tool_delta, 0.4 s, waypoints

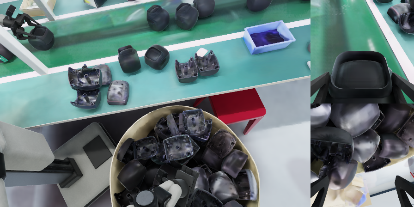R 73 717 -40, 54 84 0, 35 -22 91, 89. L -702 616 714, 88 48 -9, -8 -3 -100, 82. Camera 752, -9 92 39, 100 10 0

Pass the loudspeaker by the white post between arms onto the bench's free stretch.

R561551369501551512501 L473611416485475510458
